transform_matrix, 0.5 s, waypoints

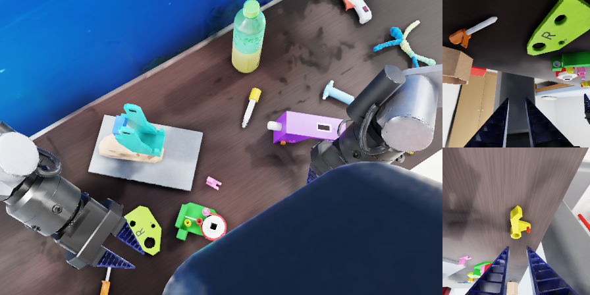R 171 -229 54, -5 37 -93, -99 -13 1, 28. L 245 121 97, -66 -29 -70, 45 -89 -5, 27. Camera 136 6 878, 25 -15 -96, -52 -85 0
right matrix: 0.116 -0.992 -0.052 0.171 -0.921 -0.127 0.369 -0.229 -0.373 0.005 -0.928 0.054; gripper: 0.028
left matrix: 0.604 0.453 -0.655 0.245 0.350 -0.890 -0.293 0.121 -0.716 -0.052 -0.696 0.097; gripper: 0.027

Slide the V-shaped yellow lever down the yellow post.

right matrix: 0.108 -0.993 -0.048 0.172 -0.918 -0.118 0.379 -0.216 -0.382 0.003 -0.924 0.023; gripper: 0.029
left matrix: 0.605 0.453 -0.655 0.245 0.349 -0.890 -0.293 0.121 -0.715 -0.052 -0.697 0.097
